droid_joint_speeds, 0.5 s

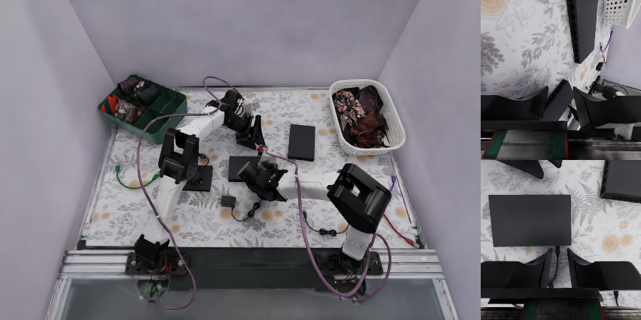R joints 55 102 55 -16 37 47, 278 -48 26, 71 -4 -71, -3 -100 2, 32. L joints -25 145 123 -44 45 -14, 431 -30 47, -3 -77 -64, -34 -59 73, 56. Camera -188 19 950, 52 2 -85, 0 -100 -2

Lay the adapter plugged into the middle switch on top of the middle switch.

[-0.16, -0.36, 0.01, -0.29, -0.22, -0.02, 0.66, -0.08, -0.42, -0.43, -0.08, -0.23, 0.52, 0.40]
